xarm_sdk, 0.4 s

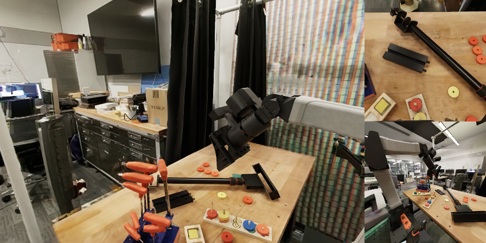R 344 -5 212, 69 0 -72, 1 -100 1, 57. Camera 75 452 492, 69 -68 -25, -71 -71 -2
arm.set_servo_cartesian([343.9, -5.0, 212.1, 178.9, -43.6, 1.3])
arm.set_gripper_position(658)

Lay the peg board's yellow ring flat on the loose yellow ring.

arm.set_servo_cartesian([330.9, -0.9, 135.0, 179.2, -21.1, 5.5])
arm.set_gripper_position(642)
